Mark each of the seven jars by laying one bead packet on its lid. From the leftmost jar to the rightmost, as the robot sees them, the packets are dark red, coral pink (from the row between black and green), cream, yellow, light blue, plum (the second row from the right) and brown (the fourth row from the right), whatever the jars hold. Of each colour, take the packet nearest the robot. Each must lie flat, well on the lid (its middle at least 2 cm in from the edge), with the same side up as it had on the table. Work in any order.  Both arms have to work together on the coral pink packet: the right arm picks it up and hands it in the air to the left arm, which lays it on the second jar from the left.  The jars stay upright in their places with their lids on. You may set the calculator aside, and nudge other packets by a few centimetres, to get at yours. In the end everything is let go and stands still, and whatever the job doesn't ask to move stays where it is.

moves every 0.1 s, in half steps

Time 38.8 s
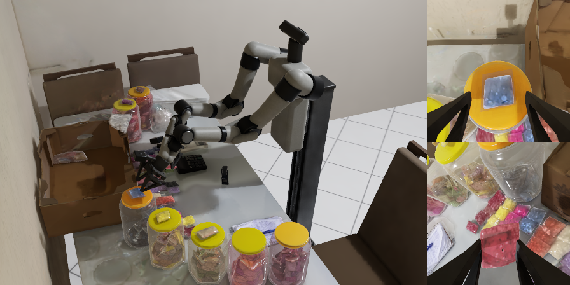C534 R456783615493565425418539541038e524755701 L433767574429565472465502594066e540741626

L575510560486530514500
L589548564483536514500
L592554559480536515500
L583536567477538518500
L576526574478542520500
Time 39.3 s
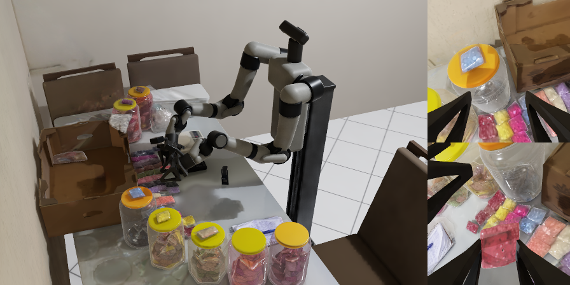C534 R456783615493565425418539541038e524755701 L452770591412546487494517598066e571768625

L573522572478542520500
L572528570479540519500
L553532565482536516500
L536532556483532514500
L518530547483530514500
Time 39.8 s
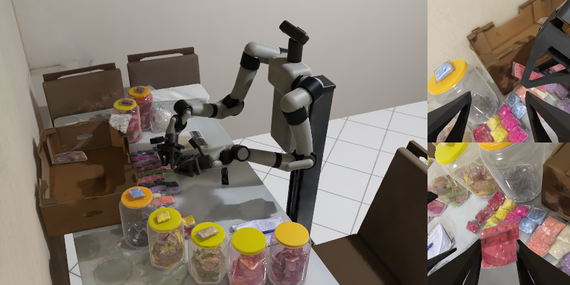C534 R456783615493565425418539541038e524755701 L465773606404528508519537591066e596773623

L506530539483528514500
L500538534485526511500
L497534531488524511500
L496526523491520508500
L497518519493516505500
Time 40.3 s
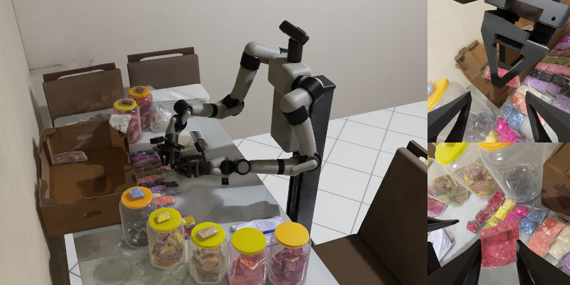C534 R456783615493565425418539541038e524755701 L465779614405519524531549581066e599772619

L497506510496510502500
L498506506
L499504504
L500504503
L500504503
L500506506
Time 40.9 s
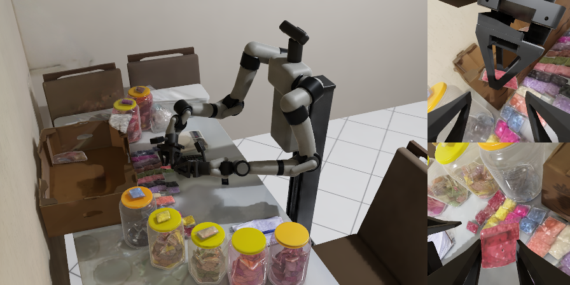C534 R456783615493565425418539541038e524755701 L464780614405519526532550580066e598772618

L500504503
hold
hold
hold
L483504504
L465508507498504499500
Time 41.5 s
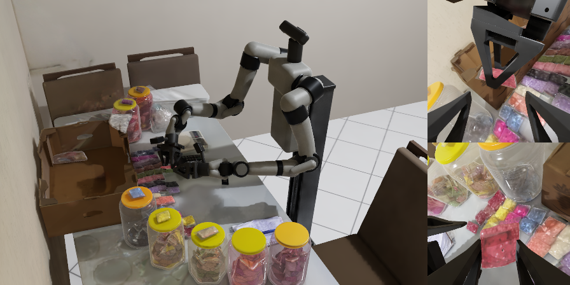C534 R456783615493565425418539541038e524755701 L463782615406520528534550580066e597772618

L457504511
L460496511
L467498511
L471500510
L482496503502500501495
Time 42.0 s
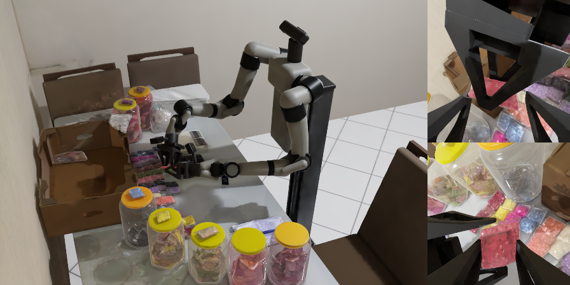C534 R456783615493565425418539541038e524755701 L455784617407521530537550578066e589771618

L490490499500498503495
L496492499500498503492
L498496499502498501492
L497496500502498501492
L497496500502498501492
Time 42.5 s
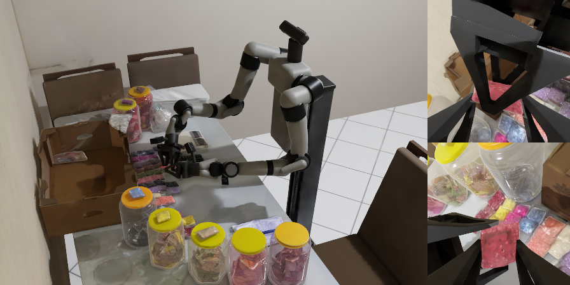C534 R456783615493565425418539541038e524755701 L455783617407521530536550578052e588771617

L498496499500498500492
L500498500500500500492
L500500500500500500492
L500500500500500500495
L500500500500500500495
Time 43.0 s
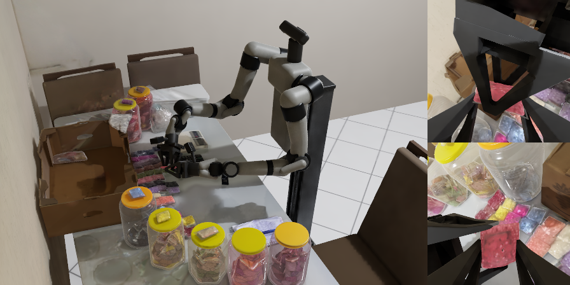C534 R456783615493566425418539541038e524755701 L454783617407520530536550579049e588771618

L500500500500500500506
hold
hold
hold
R500500503500500500517
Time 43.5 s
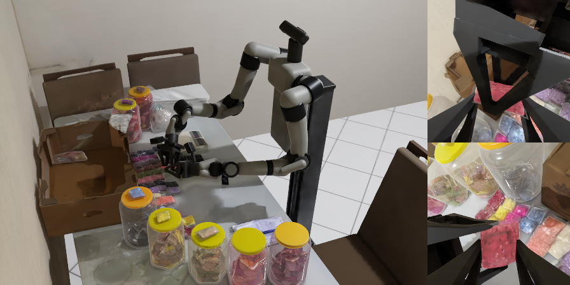C534 R456783615493566425418539541041e524755701 L454783617407520530536550579049e588771618

R500498503500500500517
R500498503501500498511
R502498504
R501476527
R504462551500500500500
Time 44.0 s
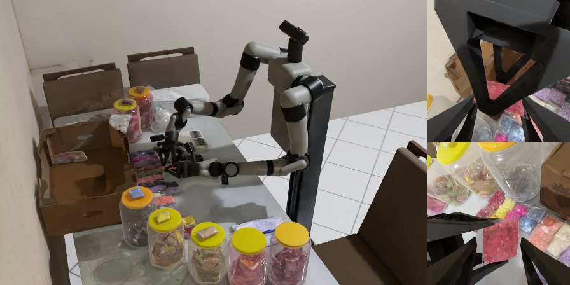C534 R456780618493566425417538541054e524756703 L454783617407520530536550579049e589771618

R499458572504514511500 L522496480
R495466584505528519500 L546490460
R493488583506536524500 L569486424508486494500
R491508576509540523500 L581488409516476487500
R493508565507536519500 L573484407521466484500
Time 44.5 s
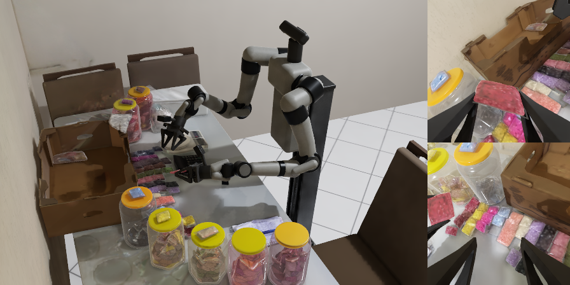C534 R453771636461564434424519563054e534764708 L467777600404522518526542587049e599772618

R496500549503530518500 L561486408524460481500
R497496534503522515500 L553480412528458482500
R501500524501516511500e528514507 L551474407528456485500
R501502514500508506500e512506507 L551474407528456485500
R502502507 L551472407527456486500
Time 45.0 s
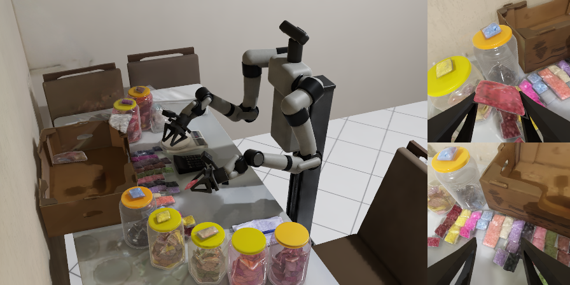C534 R452770642445559442433510574054e542769708 L482774576409539488494517598049e600774624

R500506506 L557472401526452488500
R503504503 L558464397522452492500
R503504503 L569472396518450494500
R503504503 L577480395515448494500
R500504503 L588488399513448497500
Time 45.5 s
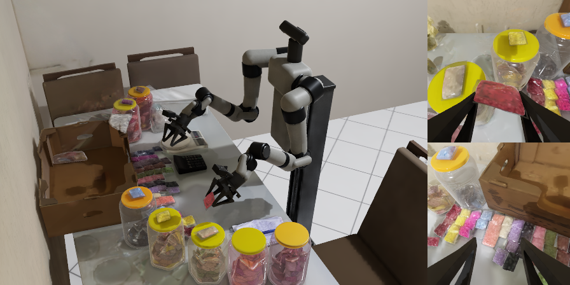C534 R452770642445560442433510573054e542769709 L500769549425551458452502588049e589774626

R500504503 L593490398506448500500
L597502406503450500500e474498515
L597510412502450501500e473496517
L589512425500456503500
L574508434499464504500
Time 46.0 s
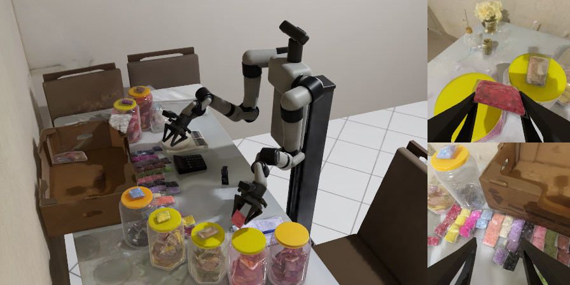C534 R452771642445560441433510573054e542769709 L525770526449551431420500560049e582773629

L554518448497472503500
Re492498509 L541530461499478502500
Re491496511 L520538483502490501500
R496498502 L512534489
R493494502 L504518495
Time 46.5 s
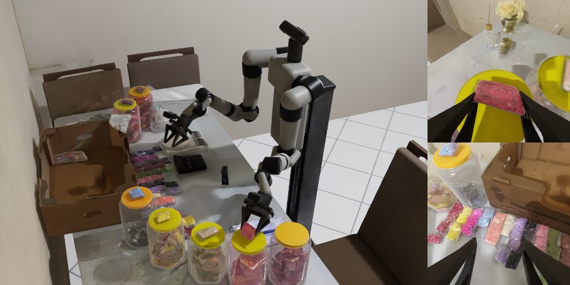C534 R454771642446560441432511573054e542769710 L531777520456550425413500550049e578772632

R494494500 L504512498
R496496502 L504502498
L504502498
hold
hold
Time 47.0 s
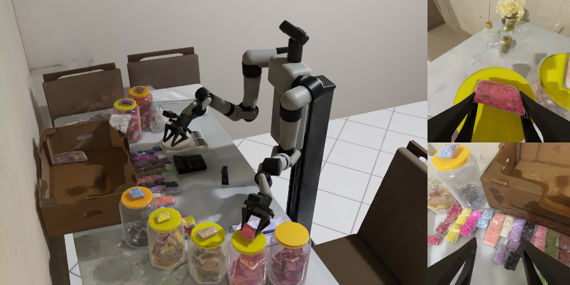C534 R453771642446560441433511573054e542769710 L532777520457550425413500550049e578772632

hold
hold
hold
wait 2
L500498500500500500526
L500498500500500500526
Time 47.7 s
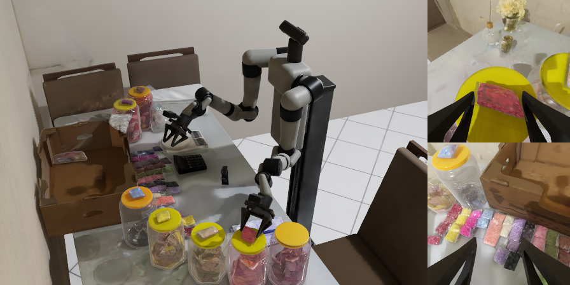C534 R453771642446560441433511573054e542769710 L532778520457550425413500550065e578772632

L500496500500500500516
L500494500
L503474518
L507456535500504500500
L476460566503522497500
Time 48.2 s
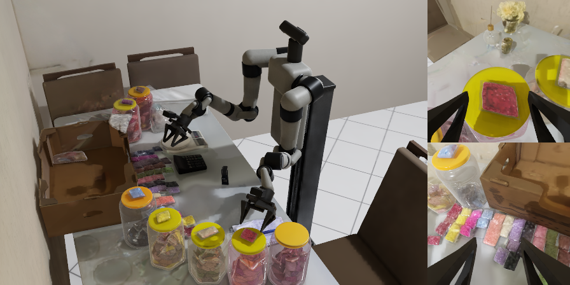C534 R453771642446560441433511573054e542769710 L532772524456550426414500551073e581773632

L445484590508538494500
L425504602511544491500
L424510600509544489500
L422534599513536487500
L442554585508524478500
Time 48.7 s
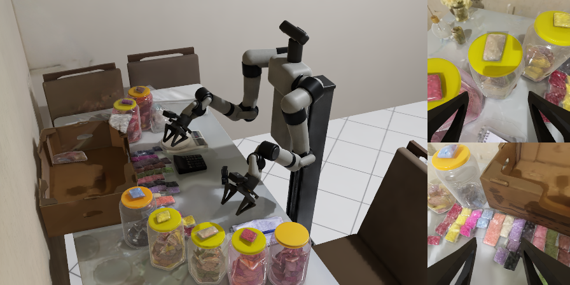C534 R453771642446560441433511573054e542769710 L513775549438560449436499577073e593774628

L435578584513514485500
L453594565513502482500
L455602564513498482500
L449596564513496485500
L451590558512496486500
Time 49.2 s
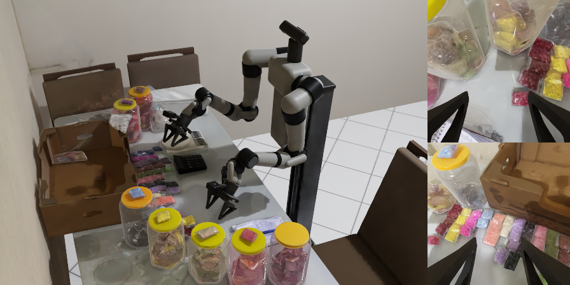C534 R453771642446560441433511573054e542769710 L500801568448575459438499578073e587775635

L455586554510498488500
L462572539508500491500
L470568532506502492500
L478562520502502494500e479496516
L480560517503504497500e479496516
